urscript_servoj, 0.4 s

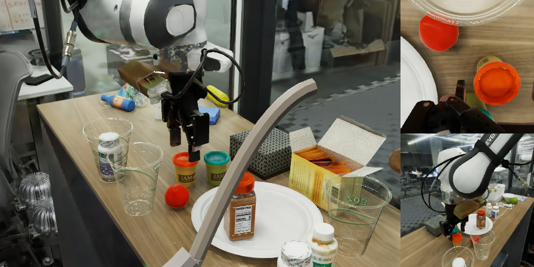R joints 6 26 14 -116 -11 140 25, 566 206 71, 0 0 -100, -1 100 0, 67. Camera 204 -490 472, 45 79 -42, 87 -50 0
servoj([0.1115, 0.4605, 0.2400, -2.0254, -0.1838, 2.4519, 0.4446])
rq_move(48)

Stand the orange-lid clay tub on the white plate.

servoj([0.1214, 0.5061, 0.2294, -2.0128, -0.1995, 2.4830, 0.4611])
rq_move(49)
